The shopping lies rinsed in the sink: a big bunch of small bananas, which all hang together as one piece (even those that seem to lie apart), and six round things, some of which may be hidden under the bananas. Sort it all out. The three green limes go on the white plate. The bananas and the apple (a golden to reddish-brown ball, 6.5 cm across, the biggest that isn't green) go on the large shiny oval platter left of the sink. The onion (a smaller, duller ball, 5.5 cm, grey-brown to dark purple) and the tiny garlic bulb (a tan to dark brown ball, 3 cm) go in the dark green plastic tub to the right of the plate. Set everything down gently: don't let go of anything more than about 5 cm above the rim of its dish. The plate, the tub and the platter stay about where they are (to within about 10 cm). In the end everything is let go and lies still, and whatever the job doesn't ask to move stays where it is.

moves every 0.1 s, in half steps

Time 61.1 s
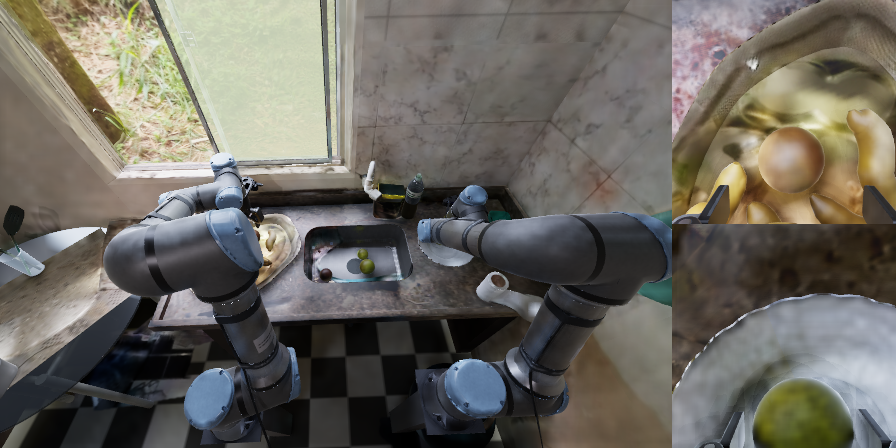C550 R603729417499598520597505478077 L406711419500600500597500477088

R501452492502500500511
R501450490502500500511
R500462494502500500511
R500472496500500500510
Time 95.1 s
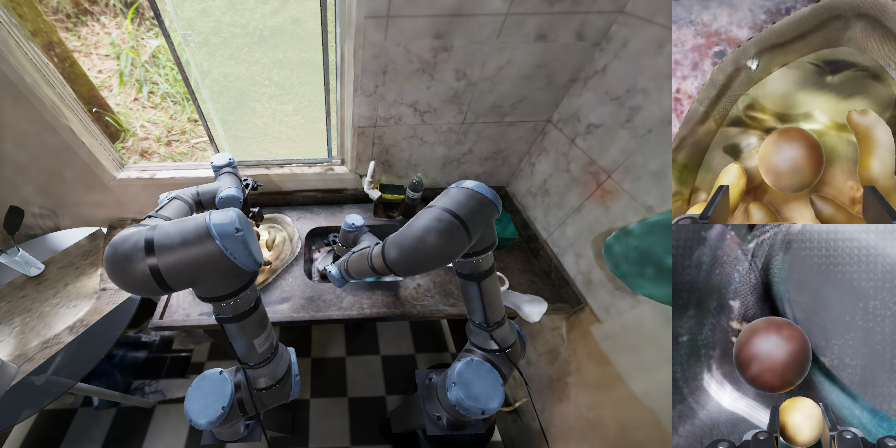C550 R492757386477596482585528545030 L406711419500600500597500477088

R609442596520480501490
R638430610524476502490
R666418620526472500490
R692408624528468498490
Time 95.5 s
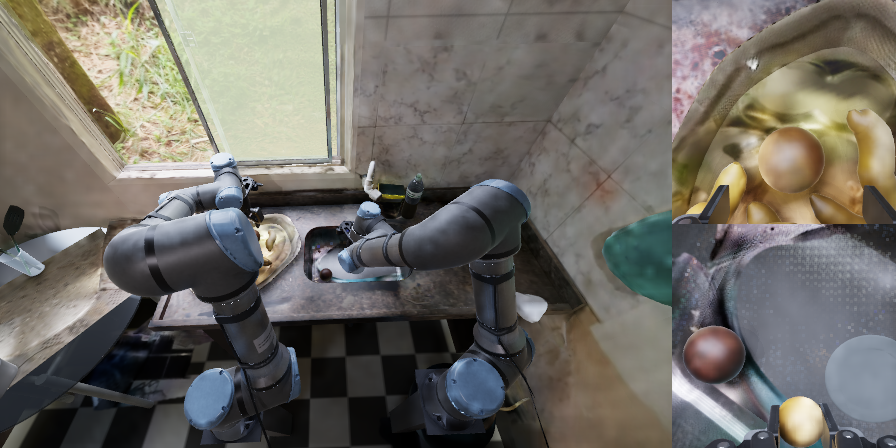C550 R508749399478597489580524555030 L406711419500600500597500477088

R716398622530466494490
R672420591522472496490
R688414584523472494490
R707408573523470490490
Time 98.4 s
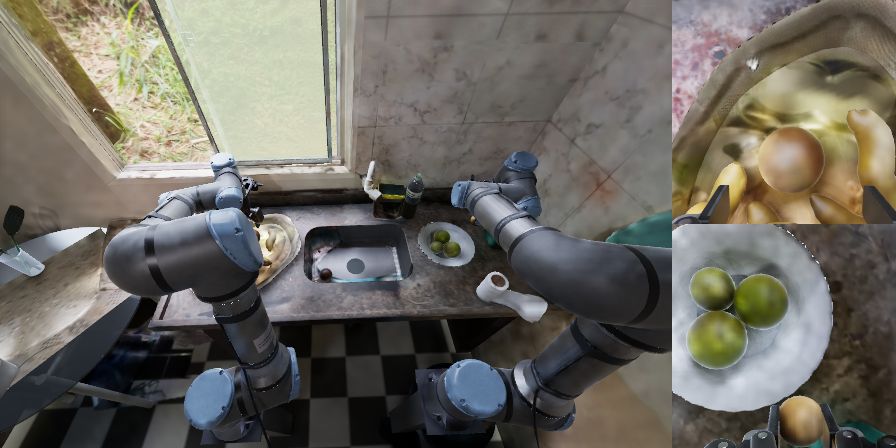C550 R629699415501599516532484594030 L406711419500600500597500477088

R703548553519468491490
R713552545519466489490
R700550532517470489490
R661542520513476489490
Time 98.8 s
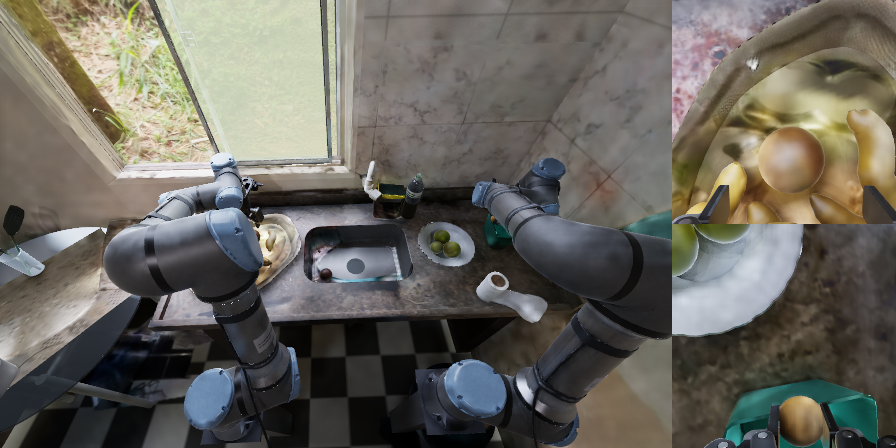C550 R653705421502597524518476595030 L406711419500600500597500477088

R610530510509484493490
R566520505504490496490
R534512502502494498490
R516508503
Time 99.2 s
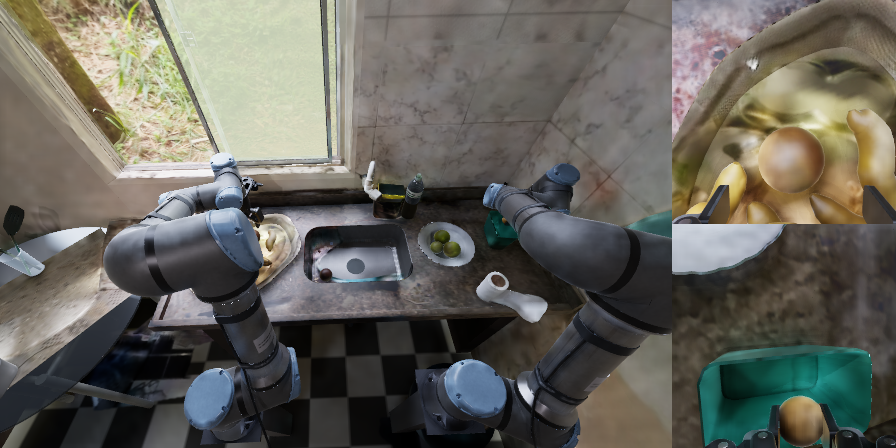C550 R663707421504596527513473595030 L406711419500600500597500477088

R506506502
R502506502
R500504502
hold
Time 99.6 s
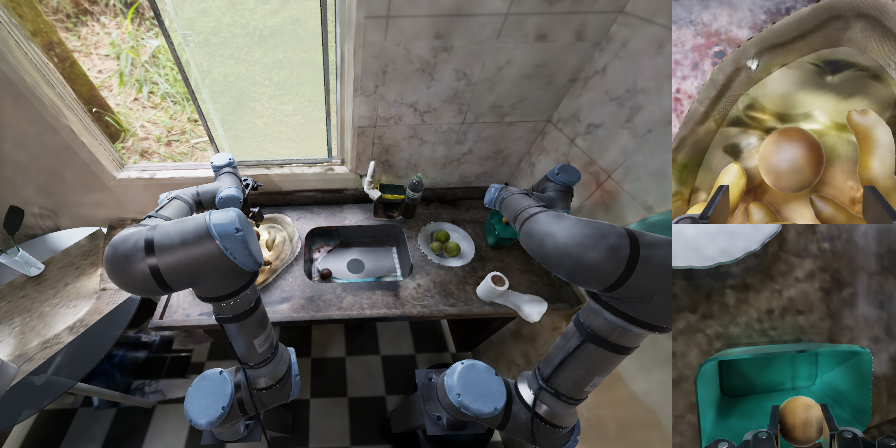C550 R664708422503596527512473596030 L406711419500600500597500477088

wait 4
R497506508
R497514516500498500490
R497522520
R498530522
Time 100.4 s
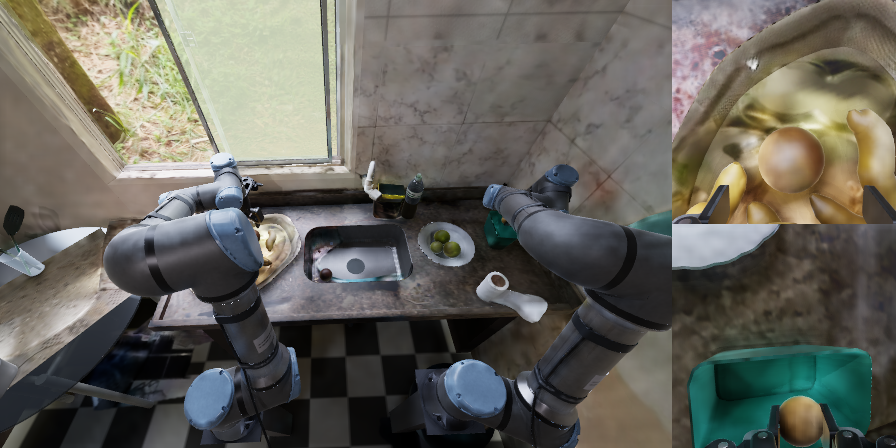C550 R664709423503596527512473596030 L406711419500600500597500477088

R499534520
R501538518
R501540516
R501542514
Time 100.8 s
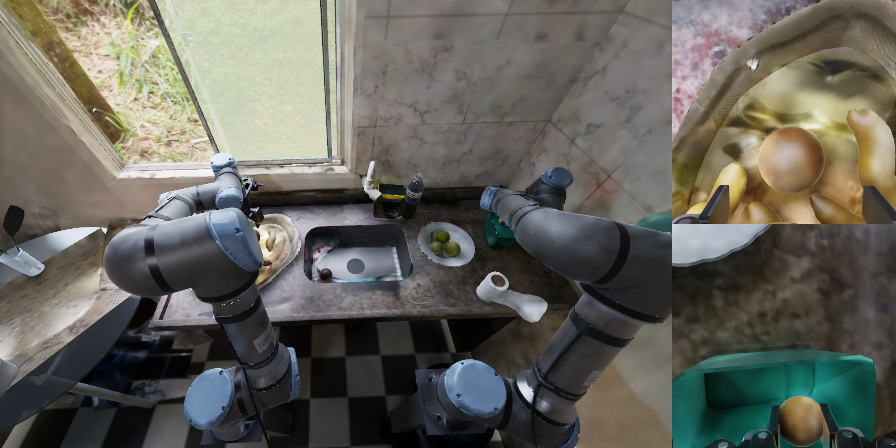C550 R664714425503596527511473596030 L406711419500600500597500477088

R501542512
R501542512
R501542512
R499544510
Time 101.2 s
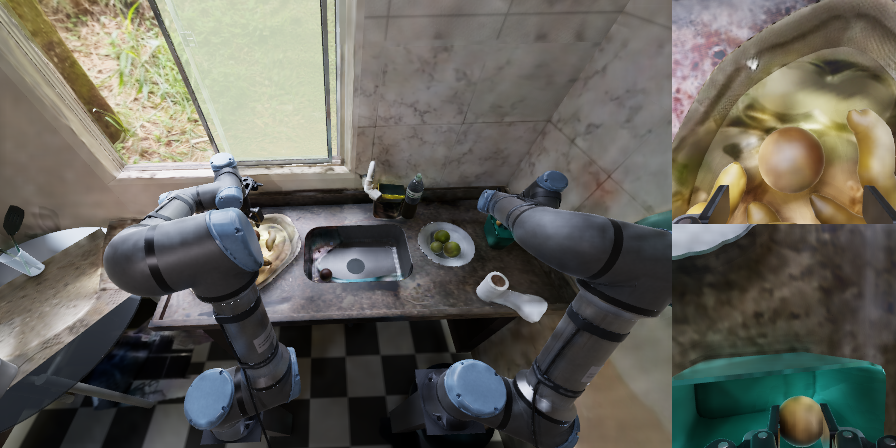C550 R664718427503596527511473596030 L406711419500600500597500477088

R499544510
R499544510
R499544510
R501542510
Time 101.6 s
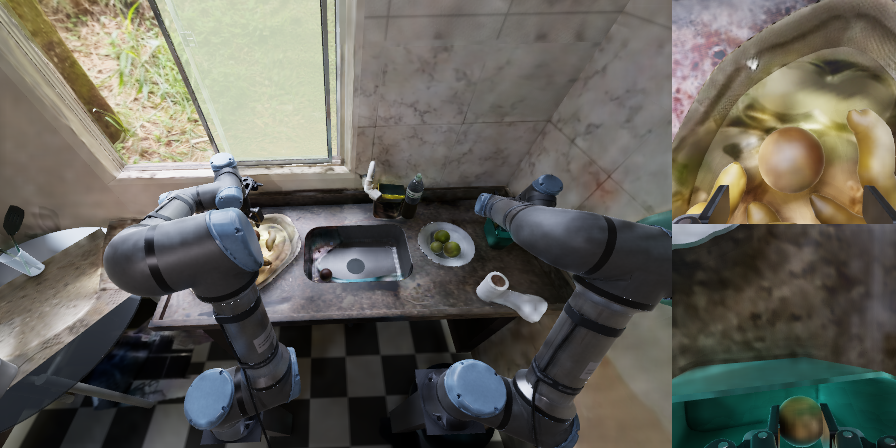C550 R664723428503596527511473596030 L406711419500600500597500477088

R502534506500498500514
R500526504500498500512
R500516502500498500512
R500510500500500500512
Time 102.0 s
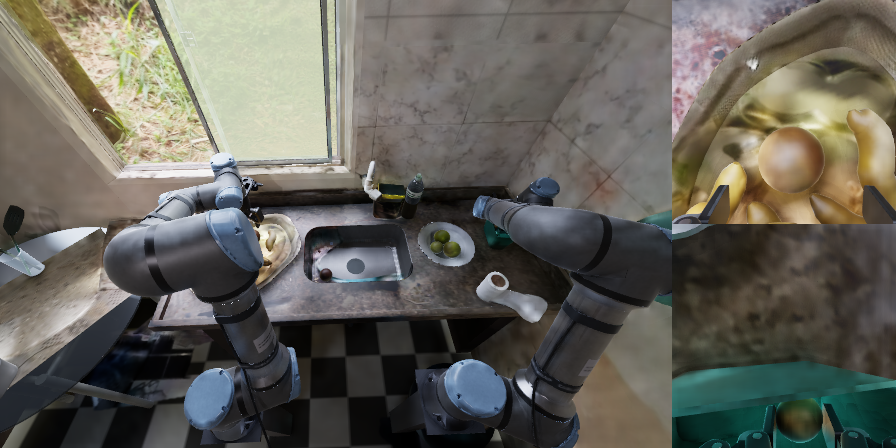C550 R664727429503596527511473596038 L406711419500600500597500477088

R498496496500500500506
R499482492
R499470490
R499460488
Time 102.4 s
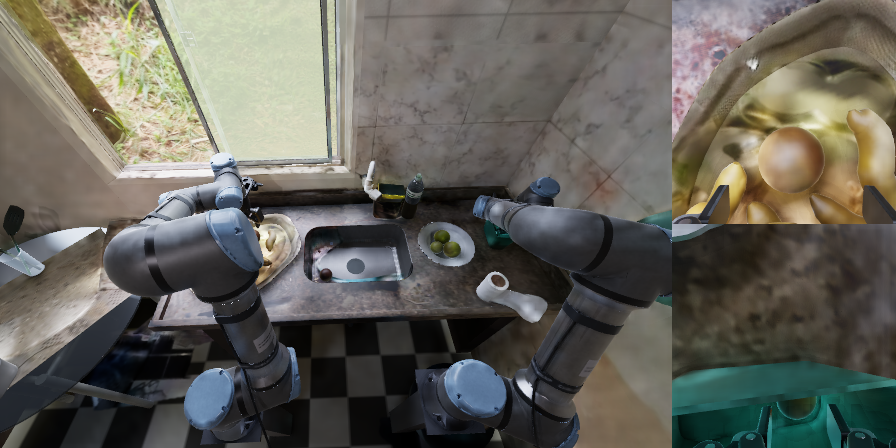C550 R664725429503596527511472596042 L406711419500600500597500477088

R499456486
R499454484
R499454484
R499454484
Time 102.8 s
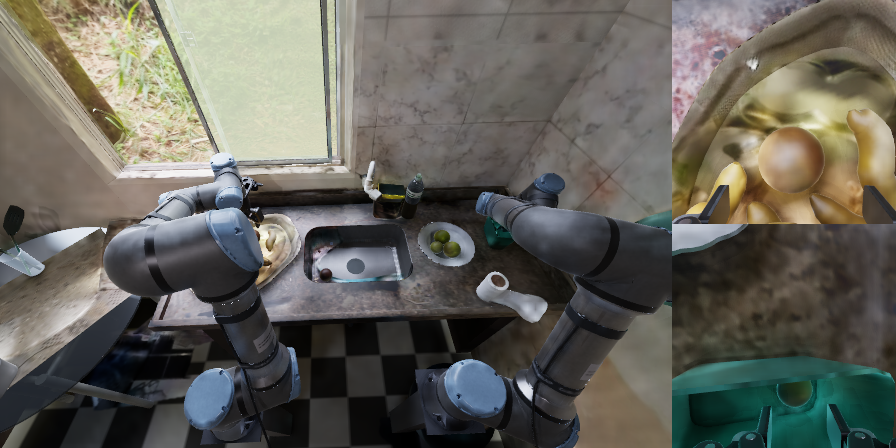C550 R664720427503596527511472596042 L406711419500600500597500477088

R499454484500500500537
R499454484500500500537
R499454484500500500537
R499454484500500500536
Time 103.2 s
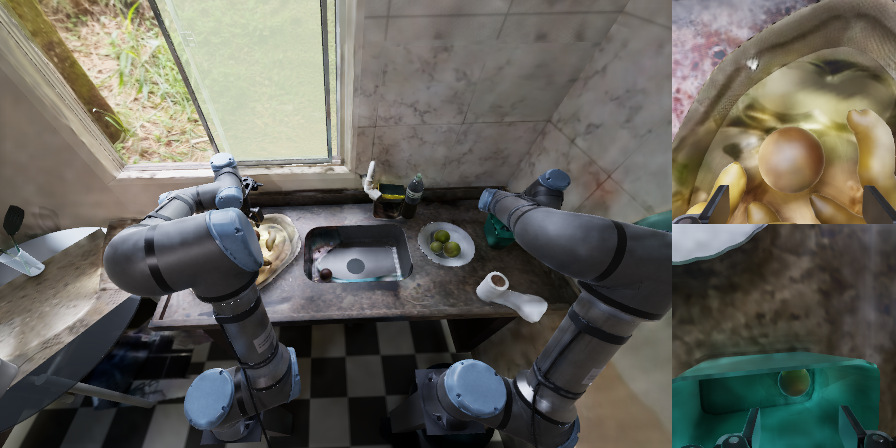C550 R664715426503596527511472596065 L406711419500600500597500477088

R499464488500500500521
R501474492500500500507
R500484496
R502490498
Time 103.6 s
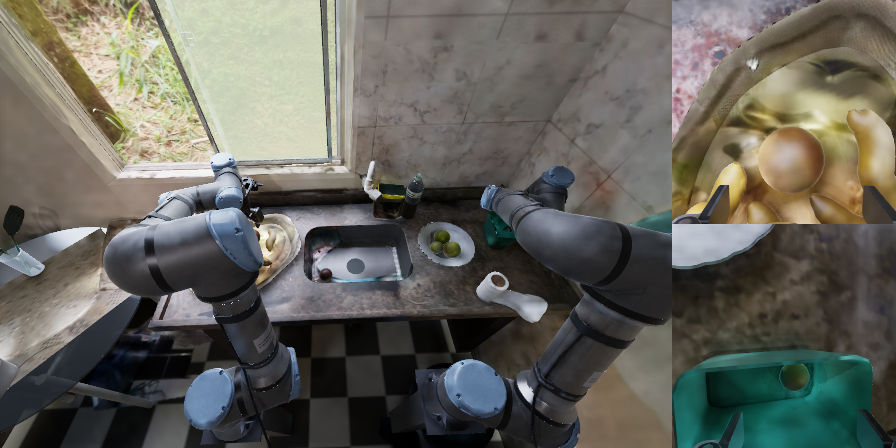C550 R664712425503596527511473596078 L406711419500600500597500477088

R502494498
R502494498
R500496498
hold
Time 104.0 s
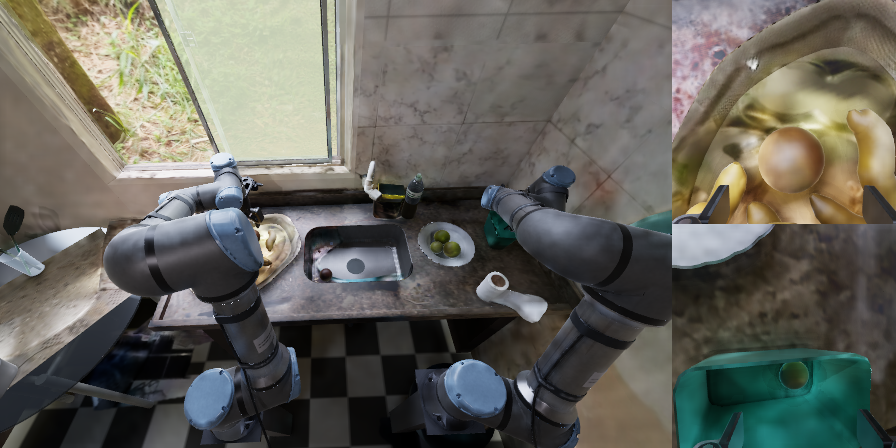C550 R664711424503596527511473596078 L406711419500600500597500477088

hold
hold
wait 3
R471492484498502502500
R411470449494508506500
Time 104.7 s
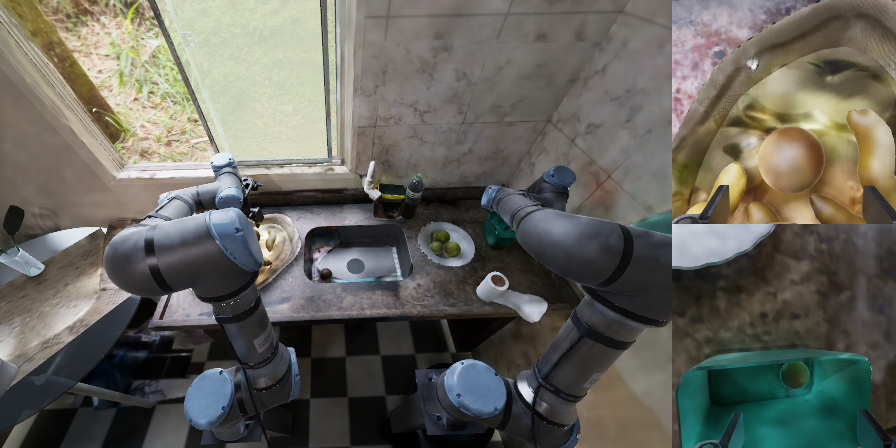C550 R663710424503596527511473596078 L406711419500600500597500477088

R356454409491514507500
R345452397491516509500
R376462415493512508500
R420476442496508504500
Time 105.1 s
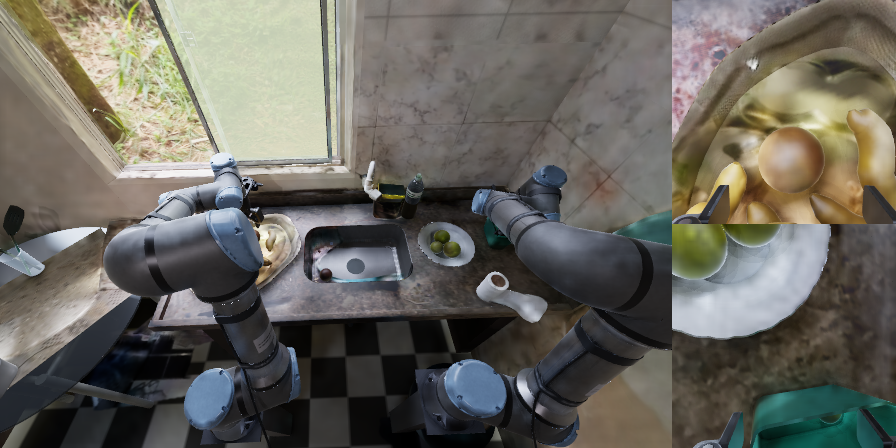C550 R647705414501597524517476596078 L406711419500600500597500477088

R456488467
R479494484
R490498493
R494500498
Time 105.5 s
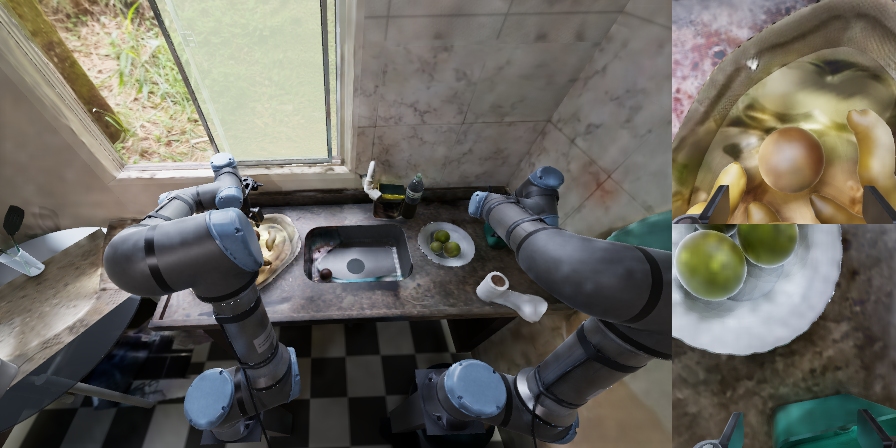C550 R643704411501597523519477596078 L406711419500600500597500477088

hold
hold
hold
R496502504
R481508513500502502500
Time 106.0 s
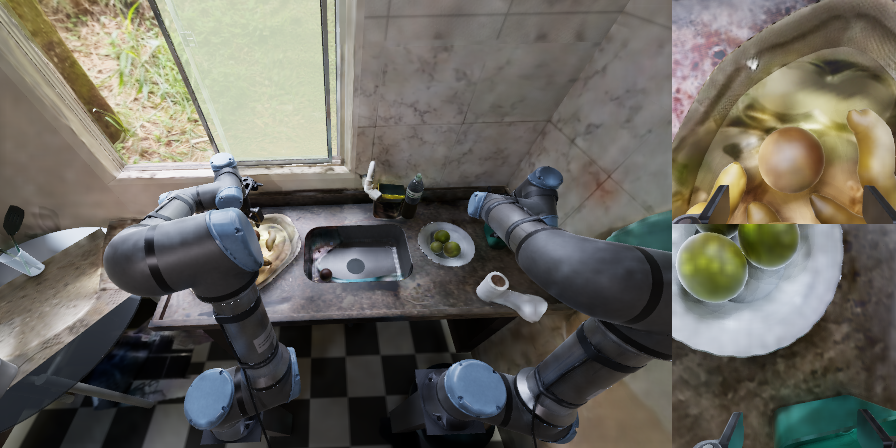C550 R642704410501597523519477596078 L406711419500600500597500477088

R454516527500504506500
R421528542499508508500
R382540556499510512500
R345552567499514516500
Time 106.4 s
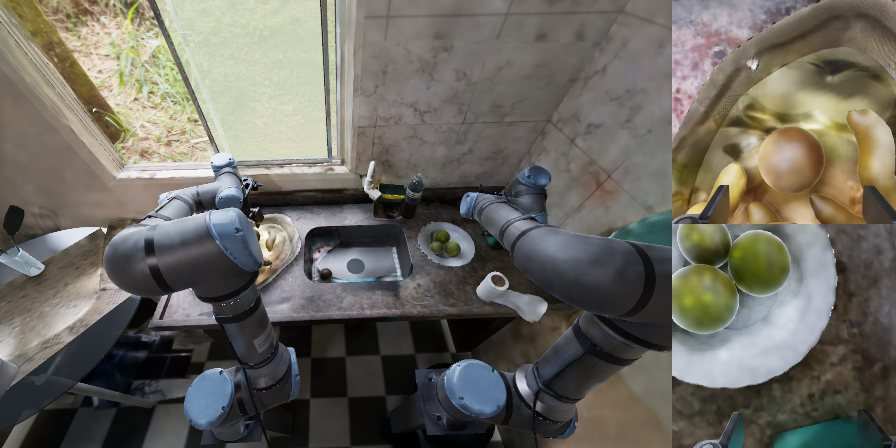C550 R634707415499597523522478595078 L406711419500600500597500477088

R308562572497518518500
R276570572495520520500
R247578566492522522500
R298562548495518518500
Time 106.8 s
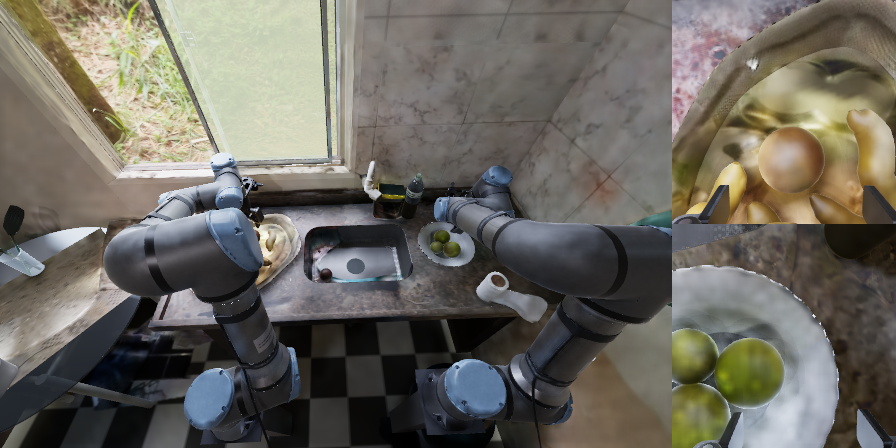C550 R612713423494597522530481593078 L406711419500600500597500477088

R279568538493518518500
R260572525491520519500
R304558516493516516500
R275566504489518517500
